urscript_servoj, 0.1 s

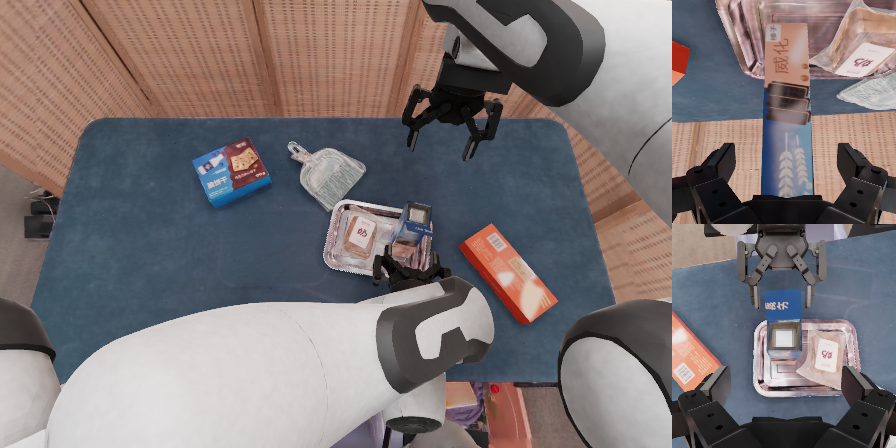R joints -9 19 21 -89 2 79 152, 512 -138 322, -49 5 -87, 8 100 1, 85. L joints -33 5 -25 -145 105 133 -9, 375 -130 166, 85 -6 -52, 7 100 0, 78. Camera 161 2 839, 35 3 -93, 12 -99 1
servoj([-0.1557, 0.3289, 0.3648, -1.5572, 0.0364, 1.3705, 2.6584]) # right
rq_move(1) # right
servoj([-0.5687, 0.0864, -0.4389, -2.5303, 1.8257, 2.3291, -0.1582]) # left
rq_move(20) # left

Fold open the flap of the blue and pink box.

servoj([-0.1543, 0.3341, 0.3649, -1.5489, 0.0345, 1.3639, 2.6588]) # right
servoj([-0.5693, 0.0782, -0.4394, -2.5331, 1.8152, 2.3314, -0.1499]) # left
